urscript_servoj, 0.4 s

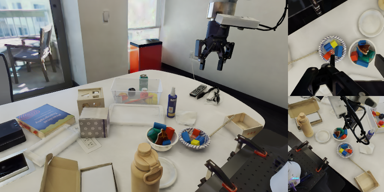R joints -8 -17 -11 -143 4 118 7, 378 -101 404, -12 16 -98, 47 88 9, 70. Camera 40 528 644, 66 -59 -48, -66 -75 3
servoj([-0.1326, -0.2925, -0.1899, -2.5015, 0.0626, 2.0570, 0.1269])
rq_move(52)

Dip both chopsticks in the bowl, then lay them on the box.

servoj([-0.2154, 0.1048, -0.2975, -2.2925, 0.2604, 2.0887, 0.1521])
rq_move(72)
